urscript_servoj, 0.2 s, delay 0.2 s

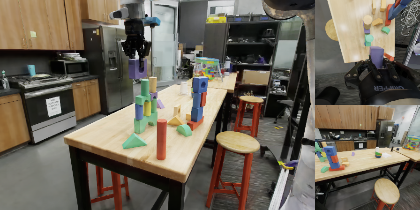R joints 4 13 4 -78 -8 91 -88, 629 50 339, 1 -12 -99, -99 -11 0, 37. Camera 88 582 399, 60 -74 -30, -77 -63 1
servoj([0.0659, 0.2304, 0.0779, -1.3558, -0.1374, 1.5920, -1.5406])
rq_move(147)

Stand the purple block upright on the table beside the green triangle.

servoj([0.1493, 0.4147, 0.0835, -1.1815, -0.1636, 1.5711, -1.2663])
rq_move(254)
